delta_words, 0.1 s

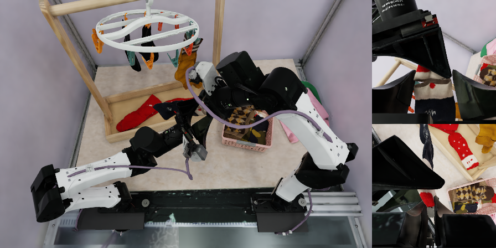R 46 574 357, -60 72 35, 49 -1 87, 9. L 35 566 360, 87 -32 39, 43 86 -26, 72. Camera 955, -4 88 48, 100 4 0

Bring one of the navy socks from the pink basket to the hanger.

R left 1 down 2 tipaway 0 open 1 L up 1 tipaway 0 close 8
